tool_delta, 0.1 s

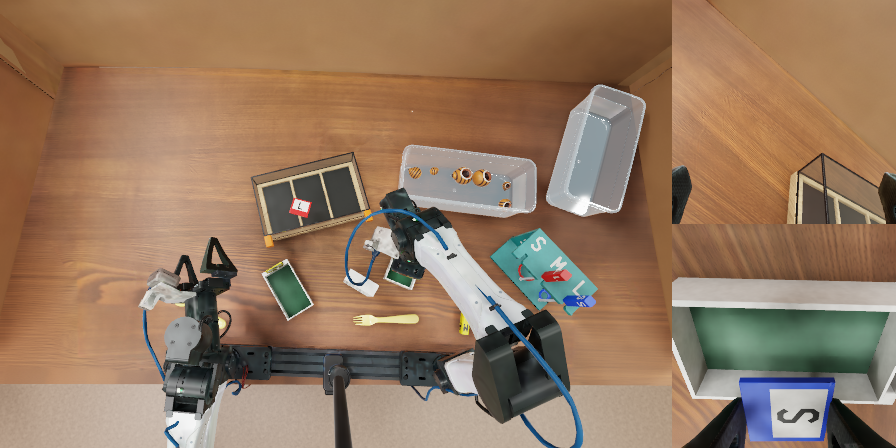R 181 797 81, 19 98 -10, 37 2 93, 37. L -274 687 82, -22 19 96, 77 -58 29, 94. Camera 862, 0 98 20, 100 0 0

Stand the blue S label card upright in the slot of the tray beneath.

R483493481503504527489 L500500500500500500500
